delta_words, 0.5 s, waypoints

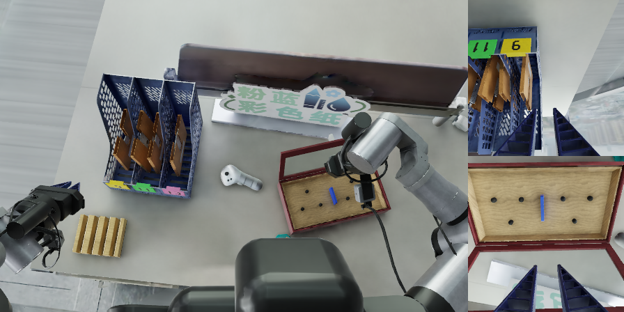R 277 1069 329, -1 100 2, -97 -1 -24, 25. L -410 1014 274, 7 83 55, -99 0 12, 21. Camera 1255, 0 94 33, 100 0 0

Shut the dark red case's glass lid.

R left 15 up 58 away 81 tipaway 4 cw 1 tipleft 1 open 1 L right 0 tipaway 0 open 1
